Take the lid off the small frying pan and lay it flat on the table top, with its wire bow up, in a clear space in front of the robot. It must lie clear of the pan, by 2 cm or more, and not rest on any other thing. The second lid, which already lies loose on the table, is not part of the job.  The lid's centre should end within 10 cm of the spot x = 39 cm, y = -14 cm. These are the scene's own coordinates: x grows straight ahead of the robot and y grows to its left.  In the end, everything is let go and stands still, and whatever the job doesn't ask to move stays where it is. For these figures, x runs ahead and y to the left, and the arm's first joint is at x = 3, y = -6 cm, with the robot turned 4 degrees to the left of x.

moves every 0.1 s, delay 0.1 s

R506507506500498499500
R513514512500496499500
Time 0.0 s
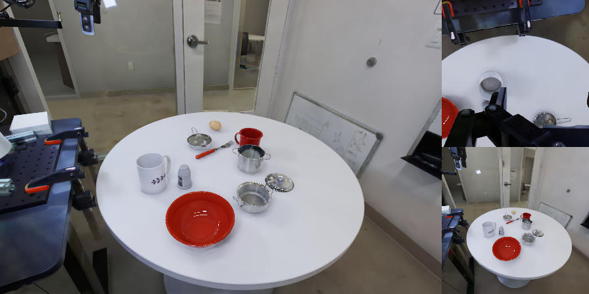C532 R429515389481597512474483595087e335419337

R521523520500493498500
R526530526499491498500
R529534530499490498500
R524525525499492499500
R526524526499492499500
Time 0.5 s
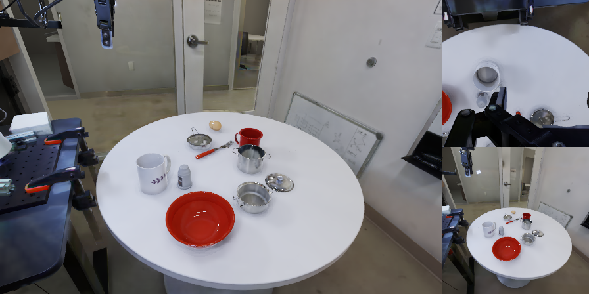C532 R435523395483598510468485593087e344415340

R529523527500492498500
R532526530500491497500
R526521526500492498500
R526524527500492498500
R528526528500491498500
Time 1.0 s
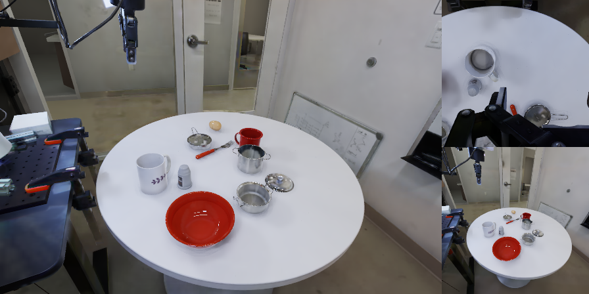C532 R443532403485599507460487591087e359412348

R531529530501490497500
R526523525500492498500
R527526526500492498500
R529527527500491498500
R532530530500490497500
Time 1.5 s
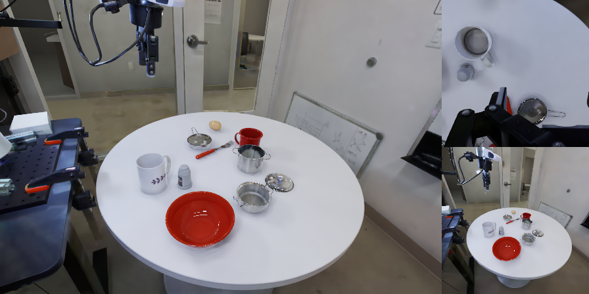C532 R450542411487599506452488587087e372412356

R527524525500492498500
R528527525499491498500
R529528526499490497500
R532531528499489496500
R527525523499491497500
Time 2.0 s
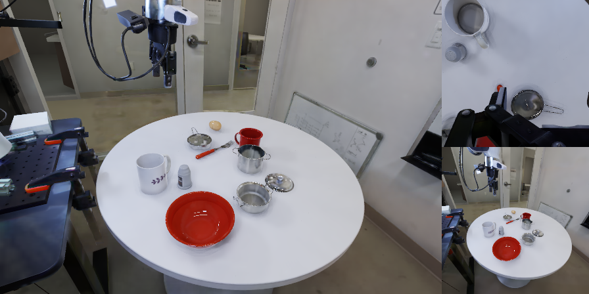C532 R457550418488599505445489583087e384415364

R527528524499491497500
R529529525499491497500
R532532527500490496500
R527526523500492496500
R527529523500491496500
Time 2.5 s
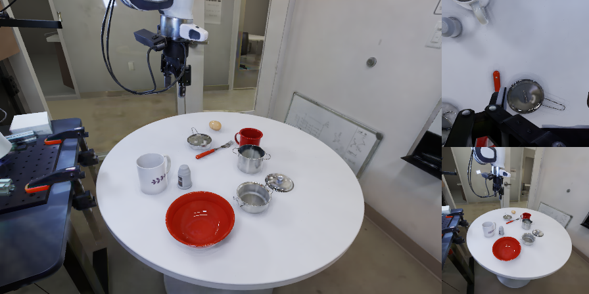C532 R466562427491600503436492577087e397421373

R528531524499490496500
R530533527499489496500
R526527523499491497500
R527530523500491497500
R528533523500491496500
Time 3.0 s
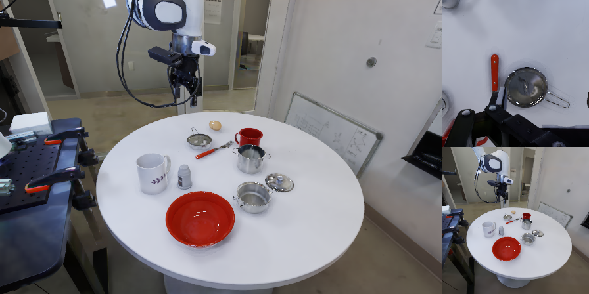C532 R472572433493600501430494571087e406428380

R528534523500490496500
R524530520500492496500
R521528518499492497500
R519524515499493497500
R518521513500493497500
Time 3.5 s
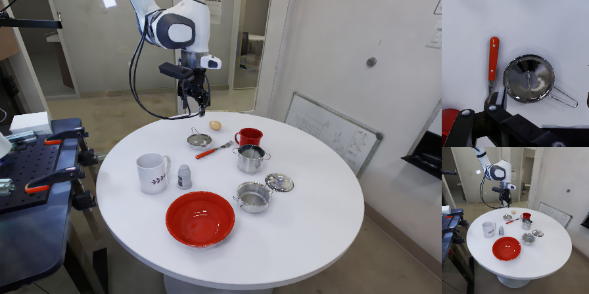C532 R479584439496600500424496565087e414438386

R517518511500494496500
R515515509500494496500
R513511507500495497500
R511509506500495497500
R511508504499496497500
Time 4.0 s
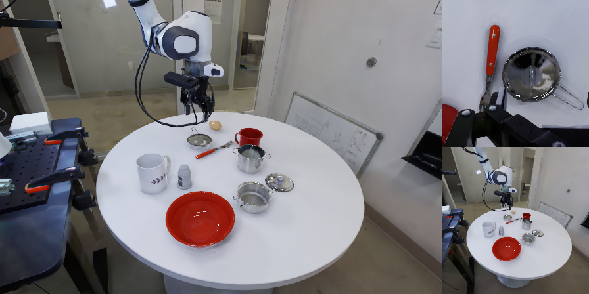C532 R481590442497600500421497561087e418444389

R510508504499496497500
R509509503499496497500
R509507503500496497500
R509504502500497497500
R509501502500497497500
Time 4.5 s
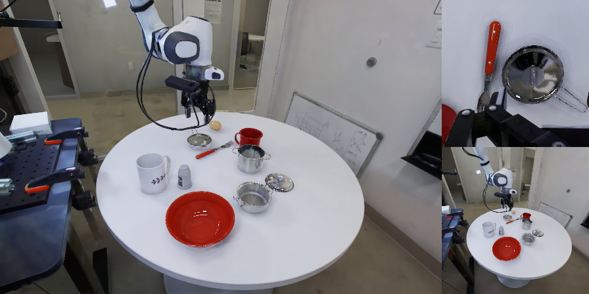C532 R482594443498600500420498560087e419446391

R508499502500497498500
R508498502500497498500
R508499501499498498500
R506499501
R504500500
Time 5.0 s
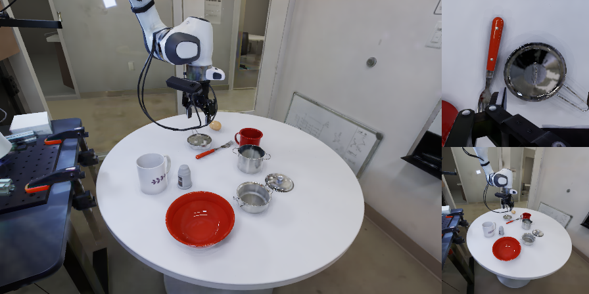C532 R483594443499600500419499558087e420447391

hold
hold
hold
hold
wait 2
R500507501500500500460
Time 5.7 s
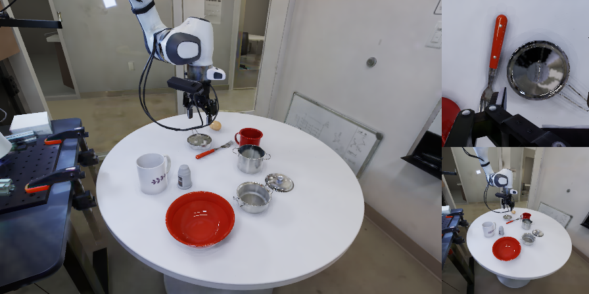C532 R484594443500600499418500558087e420447392

R500515502500500500460
R500524502500501500460
R501528502501501500460
R502528502501501500465
R503522503501501500475
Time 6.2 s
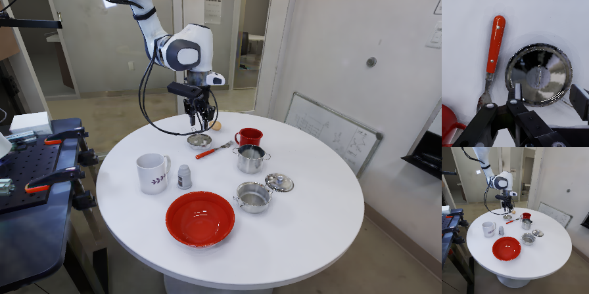C532 R484598443499600499418500558056e421450393

R503517503501501499484
R503512503501501499494
R502510502
R502510502
R502509502
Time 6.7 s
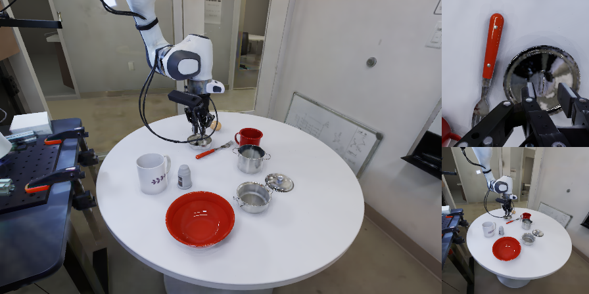C532 R484606444499600500418500558031e423455395

R502509502
R501509501
R501507501
R501504501
R501502502
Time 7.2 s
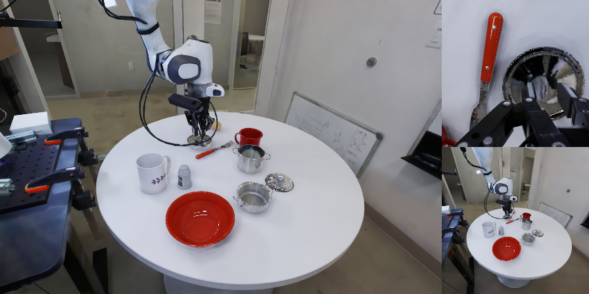C532 R484608444499600500418500558031e424457395

R501500502
hold
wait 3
R500500500500502500469
R500500500500502500469
R500500500500501500471
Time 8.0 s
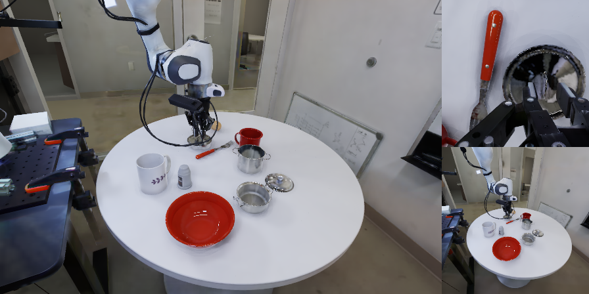C532 R484609444500600500419500558024e424458395

R500500500500501500481
R500500500500500500490
hold
R500496500
R500492499
R499482497
R499471495
R497467492
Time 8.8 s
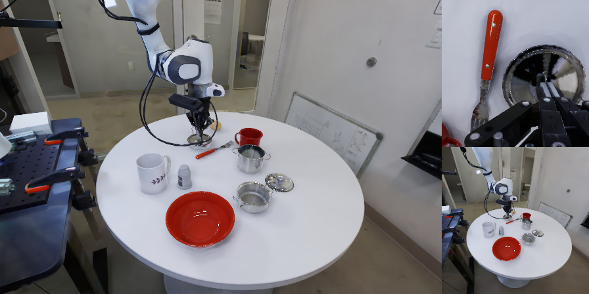C532 R485608444500600500419500559001e424457395

R494466488
R490473487
R489481487498500503498
R489487489498500503498
R490491490499500503498
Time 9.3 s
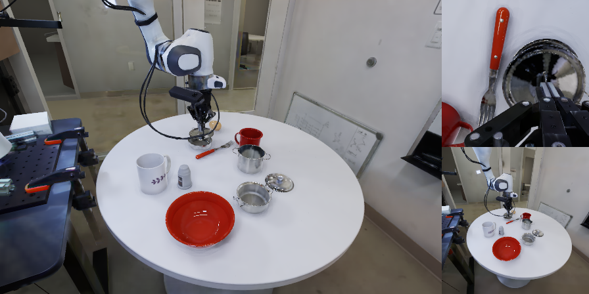C532 R486601444502600501419501559001e422452394

R490492491499500503498
R491492492
R493491493
R495492495
R497495498
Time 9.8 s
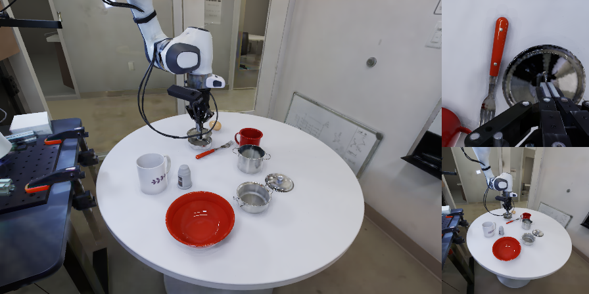C532 R484600442500600500420501559001e421451393

R498498500
R498501502
R499503503
R500503502
R502502502
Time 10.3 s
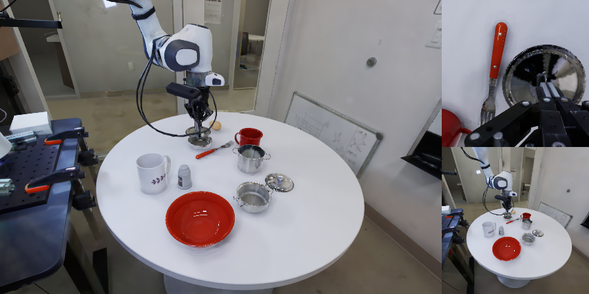C532 R483598441499600500420500560001e421449392

R502502501
R502502501
R502502501
R502502502
R502502502
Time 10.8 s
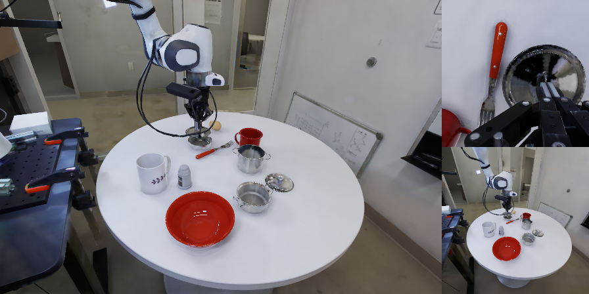C532 R483598441499600500419500559001e421449392

R502502502
R502502502
R502502502
R502502502
R502502502
R501501502
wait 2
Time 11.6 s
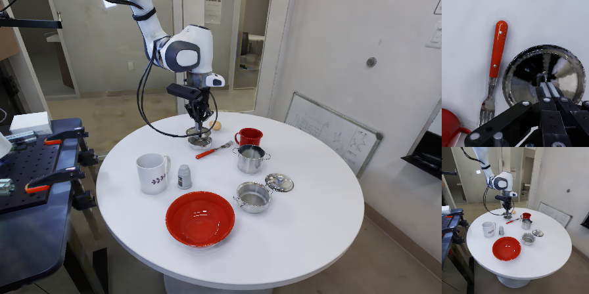C532 R484599442499600500419500559001e421449392

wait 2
R501495491
R502490483
R503484469
R502479458
R499475451
R495473448
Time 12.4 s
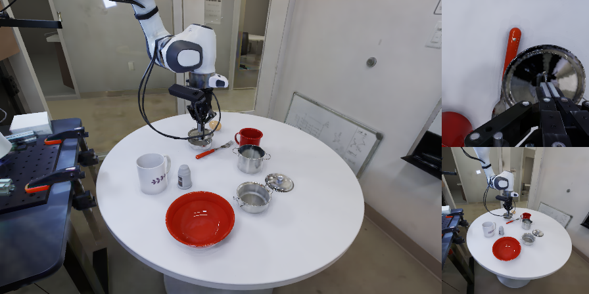C532 R487597435499600500419499559001e422448389

R492473447
R489474447
R488479461
R486480461
R485480460
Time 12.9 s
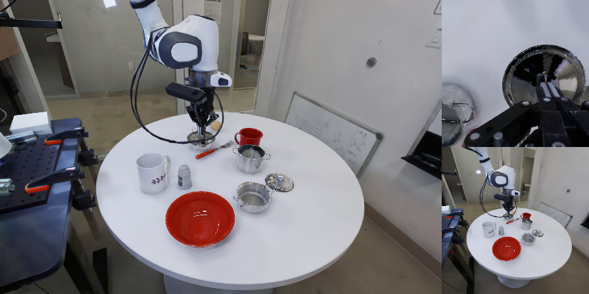C532 R488592418499600500420499559001e421441380

R485480455
R487482463
R486481461
R484480460
R482479455
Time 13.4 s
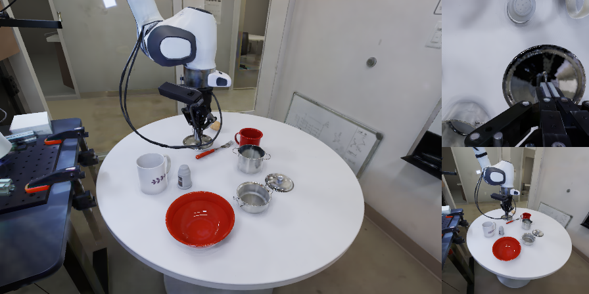C532 R486588404499600500419499559001e419435373

R484482464
R482481462
R481481462
R478480457
R481482465
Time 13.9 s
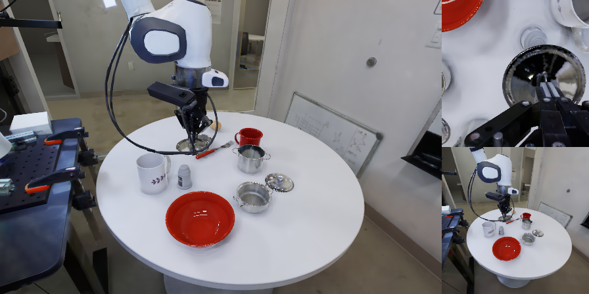C532 R484585392498600500419499559001e416431367

R479481464
R477481463
R474480459
R478483467
R475483465
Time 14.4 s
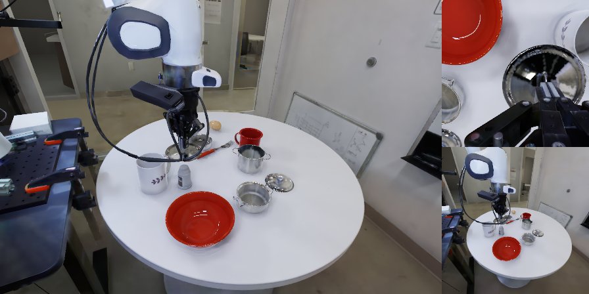C532 R479581377498600500419498559001e410426360

R473483464
R469482460
R474484468
R470487468
R467491469
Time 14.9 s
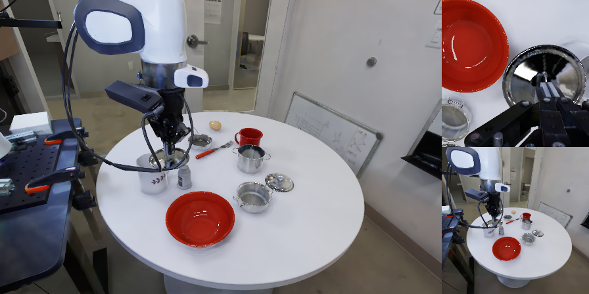C532 R472577364498600500419498559001e404422355

R462494465
R468495473
R471506478
R474518484
R474529485
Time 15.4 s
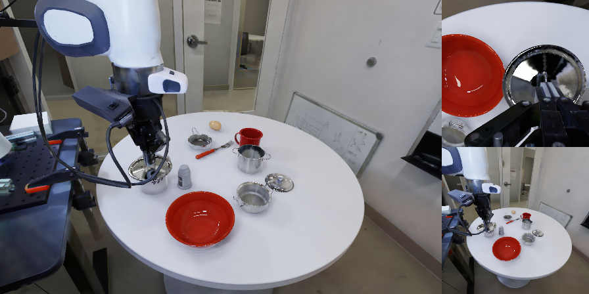C532 R463578354498600500419498559001e401420352

R478540488
R484548491
R489549494
R494551497
R498550499
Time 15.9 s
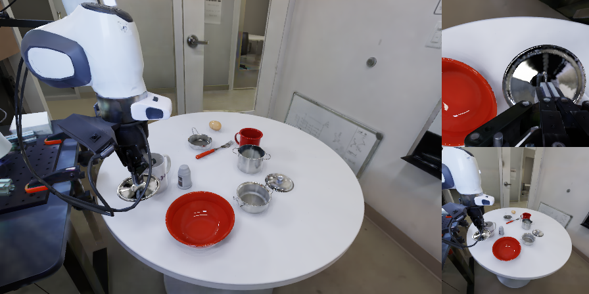C532 R456590351499600500419499559001e410425351

R502541500
R503537500
R503531500
R503526500
R502520500
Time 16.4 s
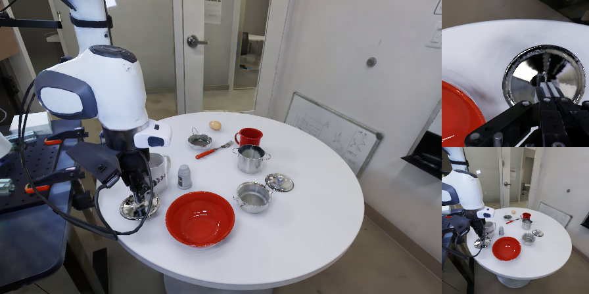C532 R455605350499600500419499559001e424437351

R502516500
R502513500
R502511501
R501510501
R501509501
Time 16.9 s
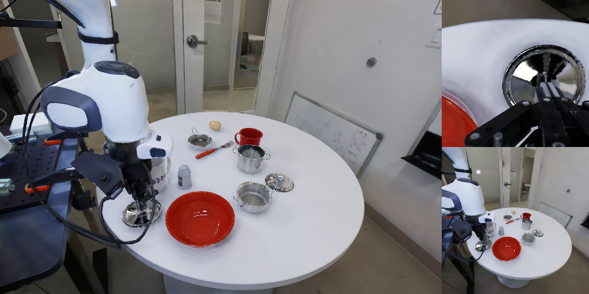C532 R455611350499600500419499559001e429443351

R501508501
R501509500
R501506500
R500504500
hold
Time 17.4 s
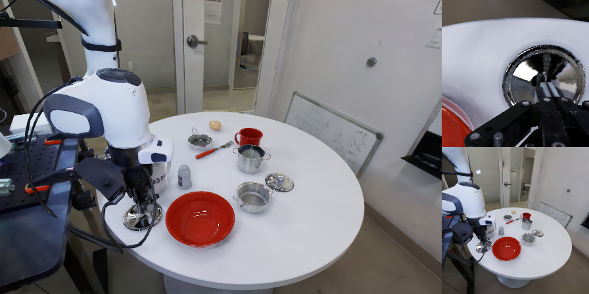C532 R456614350498600500419499559001e432446351

hold
R500499501500499499540
R500499501500499499540
R500499501500499499540
R499499501500500499540
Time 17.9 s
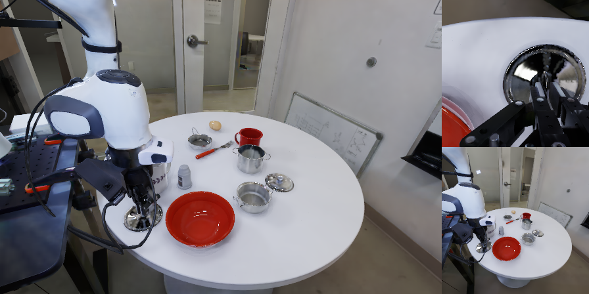C532 R456615350499600500419499559012e432447350

R498492501500500499535
R497486500500500500526
R497467500500500500517
R498448500500500500508
R497430500
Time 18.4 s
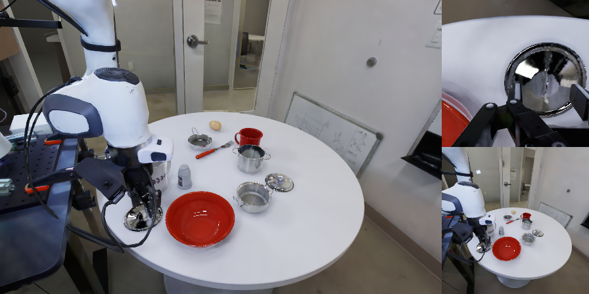C532 R457613350501600500419501559056e430444351

R494418500
R492425500
R489436500
R487457500
R487475500
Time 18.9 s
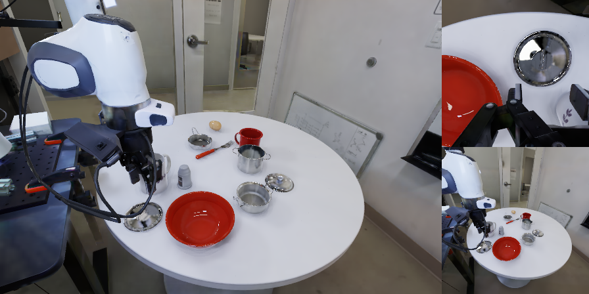C532 R459593350502600500419501559056e414428351

R488487500
R490494500
R492495500
R494495500
R496495500
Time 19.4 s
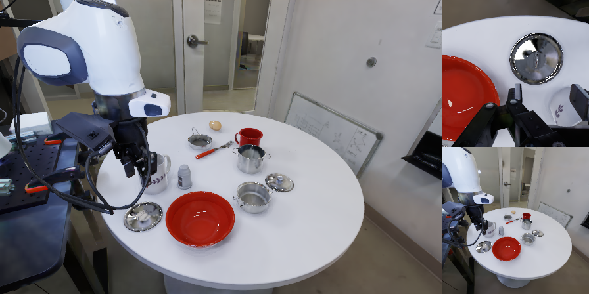C532 R456588351501600500419501559056e408424351

R497495500
R498496500
R499497501
hold
hold
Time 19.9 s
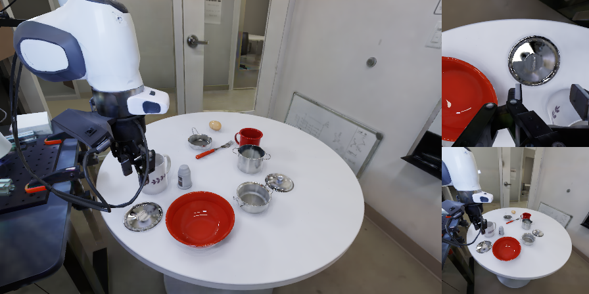C532 R456587350500600500419500558056e407423351

hold
hold
hold
hold
hold
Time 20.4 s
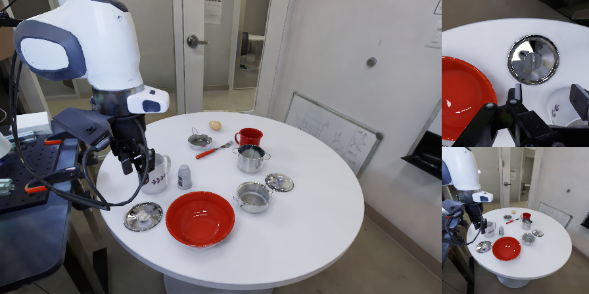C532 R455587351500600500419500559056e406423351

hold
hold
hold
hold
hold
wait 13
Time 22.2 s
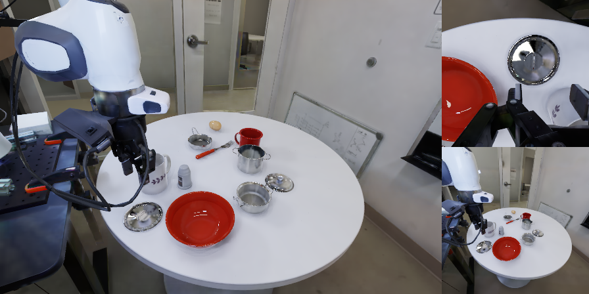C532 R456587351500600500419500559056e407423351

done
